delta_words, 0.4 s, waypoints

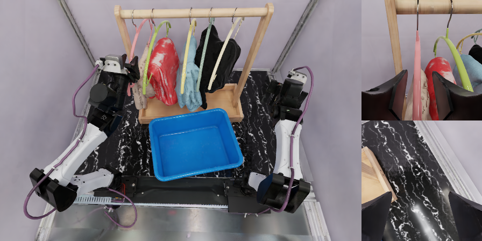R 416 700 504, 42 50 76, 87 0 -48, 88. L -187 494 546, 17 -38 91, 98 0 -19, 39. Camera 972, -1 87 50, 100 1 0

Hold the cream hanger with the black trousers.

R right 0 L left 4 up 45 near 45 tipnear 1 ccw 3 open 1
